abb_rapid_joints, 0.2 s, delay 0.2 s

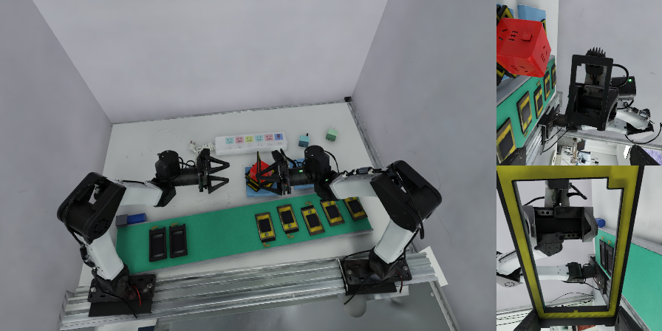R joints 34 100 42 42 -53 80, 269 -57 181, 3 99 -16, -6 -16 -98, 57. L joints -30 106 45 50 53 -87, 309 62 176, 10 -99 -13, 11 -12 99, 82. Camera -180 -6 967, 55 -1 -84, -6 -100 -3
T_ROB_R: MoveAbsJ [33.9,100.0,41.8,41.9,-53.2,79.9], vmax, fine, tool0;
T_ROB_R: g_MoveTo 56.6;
T_ROB_L: MoveAbsJ [-30.4,106.3,45.1,49.9,52.6,-86.6], vmax, fine, tool0;
T_ROB_L: g_MoveTo 81.9;

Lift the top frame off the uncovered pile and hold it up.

T_ROB_R: MoveAbsJ [38.1,103.2,42.6,58.7,-49.6,89.3], vmax, fine, tool0;
T_ROB_R: g_MoveTo 40.9;
T_ROB_L: MoveAbsJ [-33.1,109.7,49.5,61.8,53.2,-91.7], vmax, fine, tool0;
T_ROB_L: g_MoveTo 82.9;
